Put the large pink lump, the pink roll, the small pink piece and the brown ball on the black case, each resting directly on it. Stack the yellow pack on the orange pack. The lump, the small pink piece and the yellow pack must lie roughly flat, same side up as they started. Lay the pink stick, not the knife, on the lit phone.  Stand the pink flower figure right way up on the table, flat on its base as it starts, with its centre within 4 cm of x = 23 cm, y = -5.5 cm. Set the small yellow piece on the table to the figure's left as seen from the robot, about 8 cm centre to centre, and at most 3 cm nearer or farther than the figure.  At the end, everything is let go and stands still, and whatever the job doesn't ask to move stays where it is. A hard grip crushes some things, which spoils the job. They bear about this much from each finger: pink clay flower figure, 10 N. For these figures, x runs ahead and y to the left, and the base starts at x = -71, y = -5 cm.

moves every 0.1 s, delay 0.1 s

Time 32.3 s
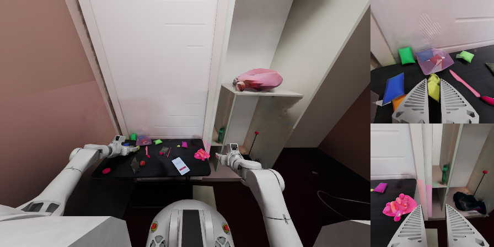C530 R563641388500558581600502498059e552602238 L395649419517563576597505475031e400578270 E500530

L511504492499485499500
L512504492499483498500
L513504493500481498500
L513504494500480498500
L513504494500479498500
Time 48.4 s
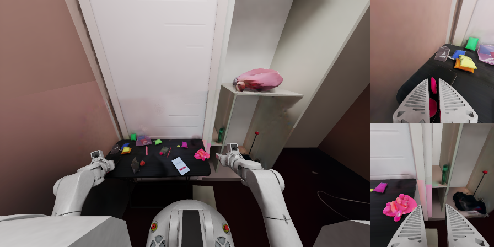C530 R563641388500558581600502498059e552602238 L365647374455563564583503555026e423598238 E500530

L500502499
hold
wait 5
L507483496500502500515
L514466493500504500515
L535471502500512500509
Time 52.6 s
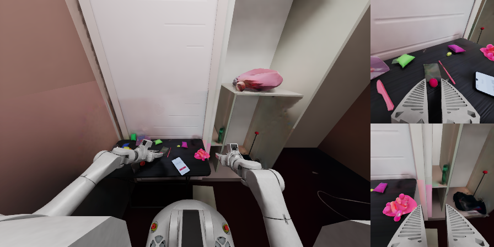C530 R563641388500558581600502498059e552602238 L450650406535564569588503452036e399580264 E500530

L502502503
L502500502501501500464
L502499501501501500464
L501498500500500500481
L501499500500500500481
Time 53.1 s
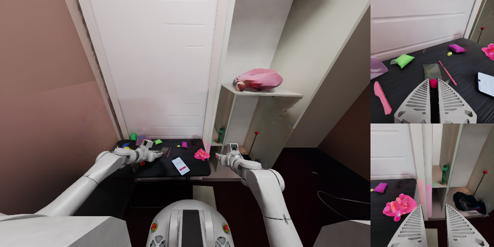C530 R563641388500558581600502498059e552602238 L450652407535563569588504452020e400581265 E500530

L501499500500500500481
L500486500
L499473499
L496468499
L497471498
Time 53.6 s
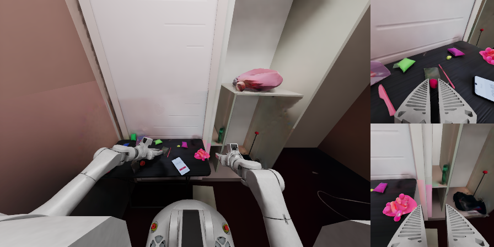C530 R563641388500558581600502498059e552602238 L450645407535563569588504452020e399580265 E500530

L498483499
L499494500
hold
hold
L483499495500495500490
L467499491500490500490
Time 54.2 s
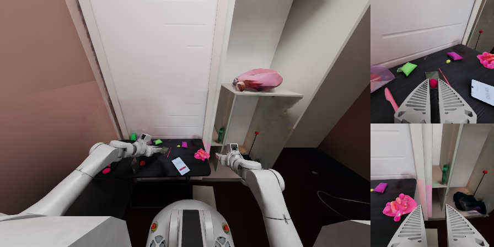C530 R563641388500558581600502498059e552602238 L448639407534563570588504453020e398579263 E500530

L460505484499485499490
L459507482499482499490
L463509482498481499490
L466508483498481499490
L467505485499480498490
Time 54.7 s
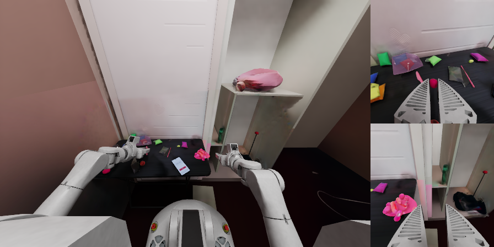C530 R563641388500558581600502498059e552602238 L425638401511563577598505481020e402585252 E500530

L469504486500480498490
L470505487499480498490
L468504487499480499490
L466502489500480499490
L465500489500480499490
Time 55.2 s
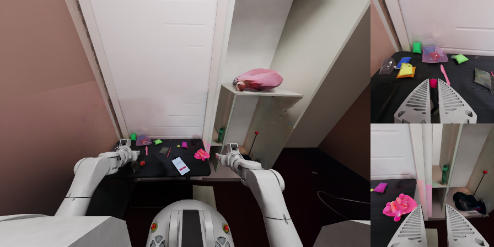C530 R563641388500558581600502498059e552602238 L406639394484563576598504518020e415595247 E500530

L463500489500480499490
L461499489501480500490
L457500488500482500490
L455501488500483499490
L460504490500490499490
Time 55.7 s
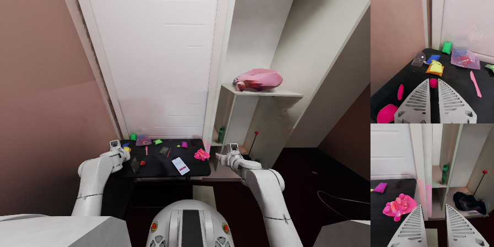C530 R563641388500558581600502498059e552602238 L384639386459563566586504550020e427600248 E500530

L467507492501496499490e486495493
L478512494e484495490
L487519494
L496518496
L499514498
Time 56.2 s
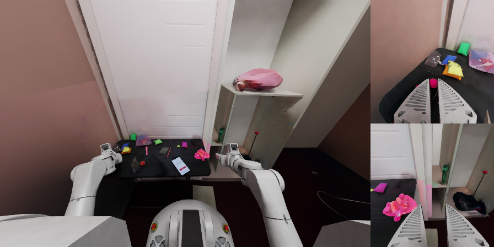C530 R563641388500558581600502498059e552602238 L372644384455563563583503556020e425599247 E500530

L500509498
L500507498
L500504498499500501519
L500502498499500501519
L499501499500500500517
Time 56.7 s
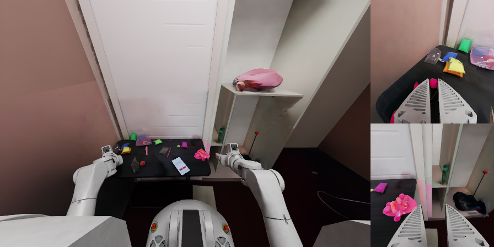C530 R563641388500558581600502498059e552602238 L372647383455563563583503556028e425599247 E500530

L499501499
L499501499
L499501498
hold
hold
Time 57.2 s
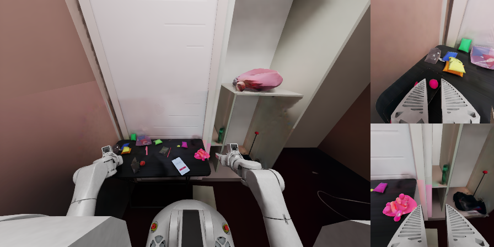C530 R563641388500558581600502498059e552602238 L372648383455563563583503556037e425599246 E500530

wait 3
L507485495500502500510
L513470491499504500510
L522475491499512500506
L528485494499519499500
L526495493498521500500
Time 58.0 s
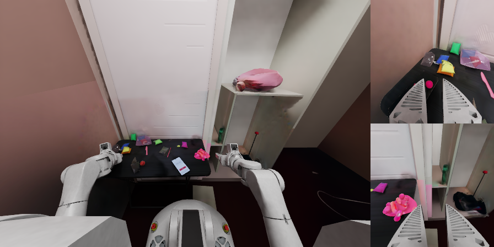C530 R563641388500558581600502498059e552602238 L378639382463563568589503546045e421597242 E500530

L524500494498522501500
L521502495498522501500e455466480
L519502495497522501500
L517503495497522501500
L517502495498522501500
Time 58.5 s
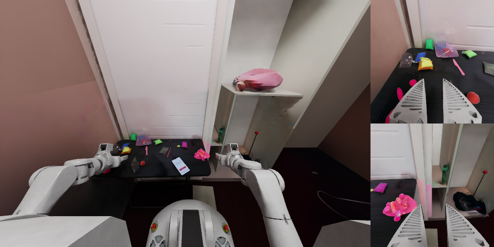C530 R563641388500558581600502498059e552602238 L391638382493565576600503507045e401583233 E500530

L517502495498521501500
L516503496498521502500
L517503497498522502500
L517503496498522502500
L517502497499521502500
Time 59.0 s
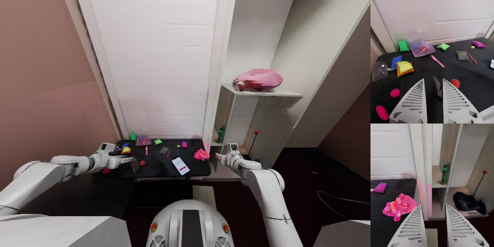C530 R563641388500558581600502498059e552602238 L403638382522567571595503468045e388566236 E500530

L518502497499521501500
L520501499499522501500
L520499501500522502500
L520499502501519502500
L521500502501517502500
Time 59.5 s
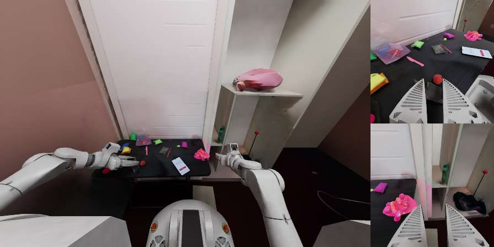C530 R563641388500558581600502498059e552602238 L416642379546569555575502434045e383557248 E500530

L512498504501510501500
L501493507501503501500
L499497503
hold
hold
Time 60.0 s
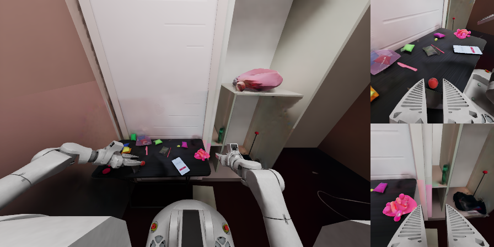C530 R563641388500558581600502498059e552602238 L421641380552570550567504425045e383555254 E500530

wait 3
L501503501
L501505501
L502509504
L503512505
L504511508
L506511509
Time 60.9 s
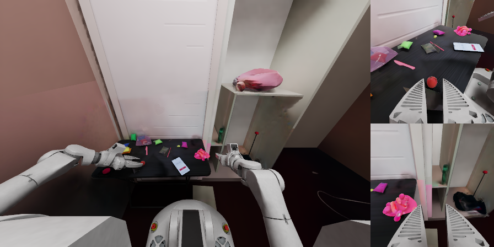C530 R563641388500558581600502498059e552602238 L423646380552571548566503425045e384557256 E500530

L505509509
L504507508
L503504507
L502502505
L500500503501499499460
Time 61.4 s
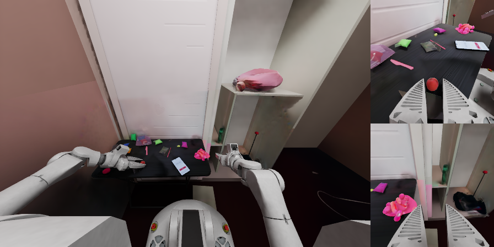C530 R563641388500558581600502498059e552602238 L425651383552570549566503425045e385560259 E500530

L499500502501499499460
L499500501501499500474
L499500501501499500480
L500500500500500500480
L500499500500500500480
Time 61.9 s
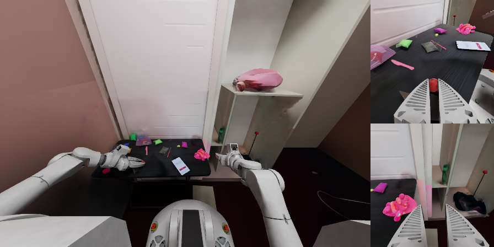C530 R563641388500558581600502498059e552602238 L425651384551570550567504426021e385561259 E500530

L499487500
L498476500
L497473498
L498475496
L499487497
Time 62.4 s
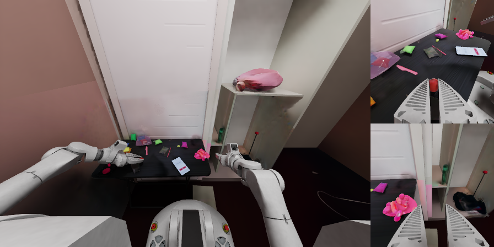C530 R563641388500558581600502498059e552602238 L424641384551569551567504426021e384557257 E500530

L500498497
L501501498
L501501498
L501501498
L501501498
L501500498
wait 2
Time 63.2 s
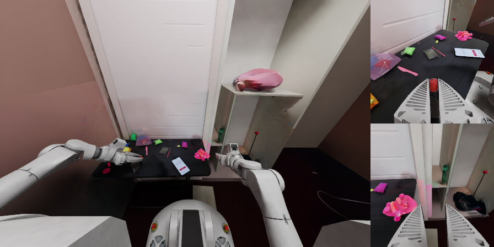C530 R563641388500558581600502498059e552602238 L424639384551570550567504426021e383556256 E500530

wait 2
L485496503500492499490
L471493506501484499490
L469500503500480500490
L473506500499479500490
L476506500499479499490
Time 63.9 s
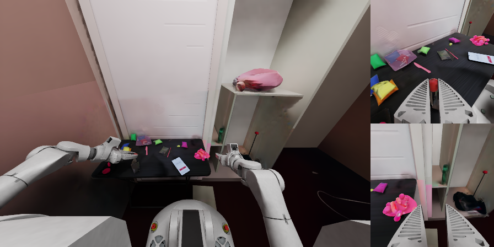C530 R563641388500558581600502498059e552602238 L411636387539569562582505443021e383557249 E500530

L477506500499479499490
L478504501499479499490
L479503502500479499490
L480502503501478499490
L480499505501478499490
